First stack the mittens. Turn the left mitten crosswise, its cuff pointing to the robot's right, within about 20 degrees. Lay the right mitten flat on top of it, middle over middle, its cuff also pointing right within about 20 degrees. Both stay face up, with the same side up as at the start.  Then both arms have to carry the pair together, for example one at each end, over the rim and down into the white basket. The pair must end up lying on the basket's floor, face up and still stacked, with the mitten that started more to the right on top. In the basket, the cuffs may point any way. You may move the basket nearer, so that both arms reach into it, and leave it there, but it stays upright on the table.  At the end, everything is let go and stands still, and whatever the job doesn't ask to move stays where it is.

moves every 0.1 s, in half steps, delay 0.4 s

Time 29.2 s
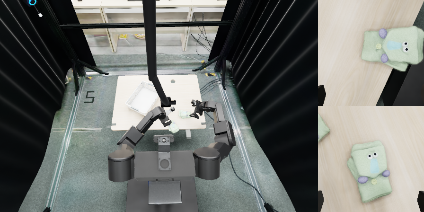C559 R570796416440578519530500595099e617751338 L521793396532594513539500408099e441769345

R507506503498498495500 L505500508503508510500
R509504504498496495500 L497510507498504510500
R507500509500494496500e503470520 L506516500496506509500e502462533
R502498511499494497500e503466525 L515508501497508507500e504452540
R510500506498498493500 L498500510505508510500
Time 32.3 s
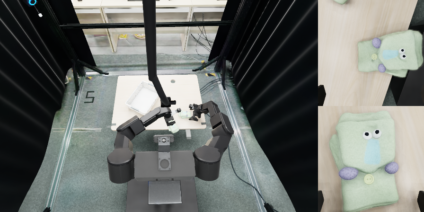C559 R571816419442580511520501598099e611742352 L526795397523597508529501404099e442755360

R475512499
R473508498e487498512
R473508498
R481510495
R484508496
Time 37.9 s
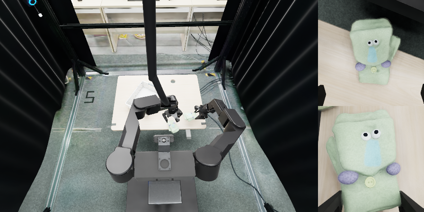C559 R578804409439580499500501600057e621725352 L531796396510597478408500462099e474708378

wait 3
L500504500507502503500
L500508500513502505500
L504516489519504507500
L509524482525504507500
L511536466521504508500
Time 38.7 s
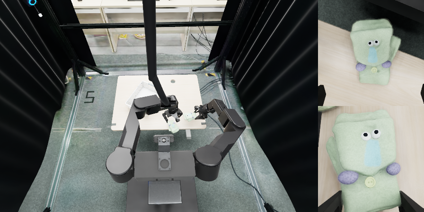C559 R578804409439579499499501600057e621725352 L530796397508598481408500461099e474709378

L507540464521504508500e494546493
L506534472523504507500e498536495
L496532483527508513500
L499542470522506510500
L505544465522504510500
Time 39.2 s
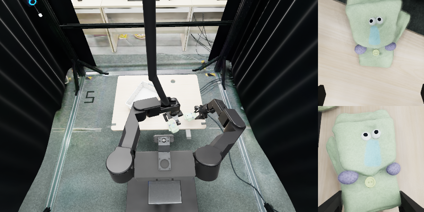C559 R578804409439579499499501600057e621725352 L531800398498600507408501460099e474715377

L511546466511504504500
L517546468503504499500e517526489
L509540478e516516491
L498532482500504504500
L499528487
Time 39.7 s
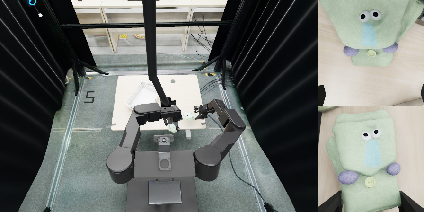C559 R578804409439579499499501600057e621725352 L529806399487594532408500462099e474722375

L499532485
Re500500500 L499526485e498524493
L499524485
L502526484
Re500500500 L502520488e497524492
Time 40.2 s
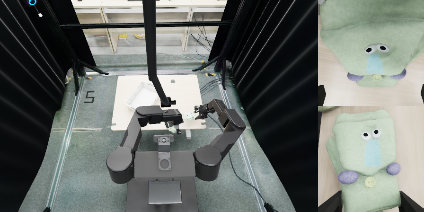C559 R578804409439579499499501600057e621725352 L531811397487593535407501464099e477725374

L502520488
L505524482495498496500
L501524485
L499520487
L499516487
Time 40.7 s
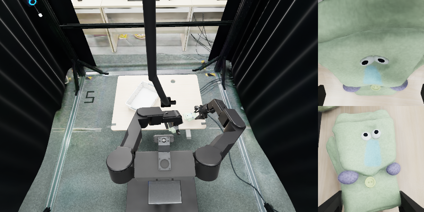C559 R578804409439579499499501600057e621725352 L530814397487593535407500464099e477728373

L500514489
L500514489
L501512487
L501512487
L500510489
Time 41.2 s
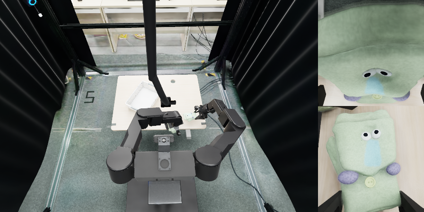C559 R578804409439579499499501600057e621725352 L531815397488593535407501464099e477729373

L500504496
hold
hold
L501502498500500500460
L501502498500500500460
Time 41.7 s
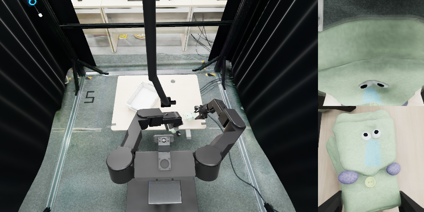C559 R578804409439579499499501600057e621725352 L530817396487593534407501464099e477730373

L501504498500500500460
L501504498500500500477
L501502498500500500478
L501502498500500500478
L501488498500500500478
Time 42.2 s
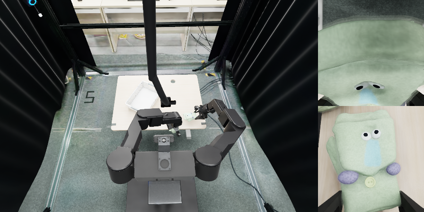C559 R578804409439579499499501600057e621725352 L530817396487593534407500464063e477730372

L501474498
L504462501496508499490
L506452507499518497490
L500454523506530500490
L494470528506538502490
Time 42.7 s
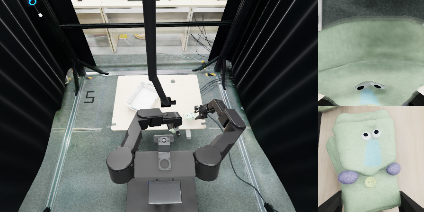C559 R578804409439579499499501600057e621725352 L530816395486593534407500463063e477729373

L491484518505538504490
L494486517505540504490
L496484516505540504490
L494482517507540505490
L499484515503540503490e488472508
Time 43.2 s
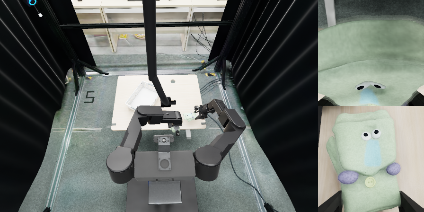C559 R578804409439579499499501600057e621725352 L534812396497594534401502487063e478721375

L498486512503540503490e483480506
L497492503498534499490
L488488515503538503490
L486482527507538505490
L486484527507536505490e471484508
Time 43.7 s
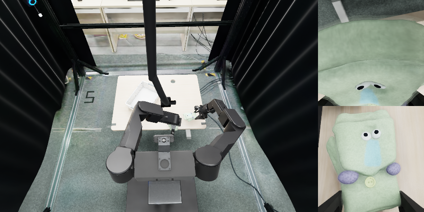C559 R578804409439579499499501600057e621725352 L536811398510594533403502524063e479713376

L486488520503536503490e465496508
L490496509494530498490
L494496510501534503490
L490492522505534504490e477496504
L492482538507534503490e470498506
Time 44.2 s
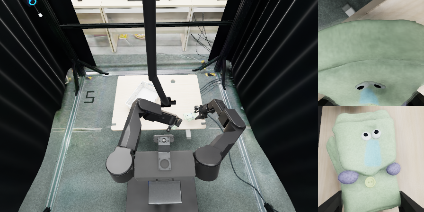C559 R578804409439579499499501600057e621725352 L538810400521593529418501557063e478709377

L490486537501524498490
L489494534504528500490
L492494533506532502490
L488492538506530502490e476510501
L491486546508530501490e473516503
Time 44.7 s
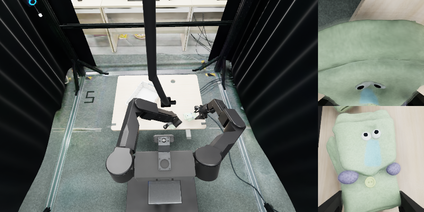C559 R578804409439579499499501600057e621725352 L540810399531594517444503583063e473710378

L498490533500524496490
L492498531504528501490
L495498535506530502490e501516498
L503498531506530500490e506524496
L510504523500510494490
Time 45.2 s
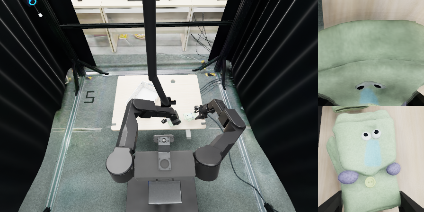C559 R578804409439579499499501600057e621725352 L541809400536593506477503597063e471712378

L501508524503502499490
L504506517503502499490e495526496
L504508512502502501490e489534496
L509502505496496494490
L495496518
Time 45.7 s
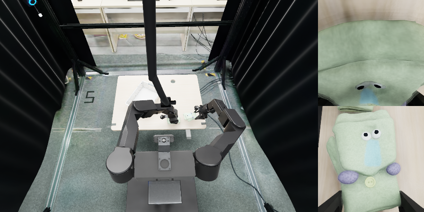C559 R578804409439579499499501600057e621725352 L540811403536593499499501600063e471716377

L494490521
L495490518
L495488518
L495490518
L494492515
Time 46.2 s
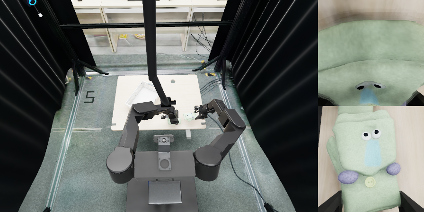C559 R578804409439579499499501600057e621725352 L541814403535594498502502600063e471721376

L493494512
L494494510
L496494509
L502494505
L502494505
L502496501
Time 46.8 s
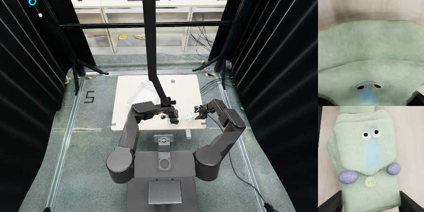C559 R578804409439579499499501600057e621725352 L541814403536593498501501600063e471720377

hold
hold
hold
L501504498
L501510498
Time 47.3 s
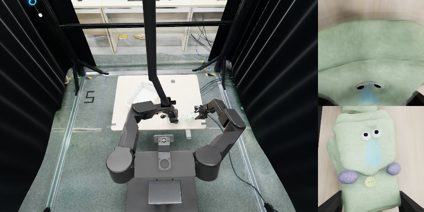C559 R578804409439579499499501600057e621725352 L540813404536593499501501600063e471721377

L501520498
L501530498e499536491
L503530493e499538491
L513528477493496497490
L505520481
L508510486
L508510484496502499530
L508512484496502499530
